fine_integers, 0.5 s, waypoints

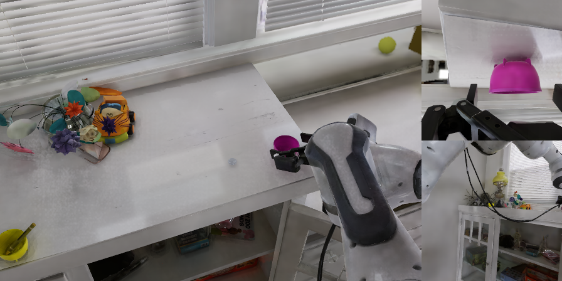R 790 -365 34, 83 18 -53, -21 98 0, 88. Camera 229 51 751, 64 -26 -72, -38 -93 0
79009,-36516,3384,-2271,21150,1285,8757

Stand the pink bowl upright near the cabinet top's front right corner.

74988,-37384,5042,-2281,21081,1288,8840
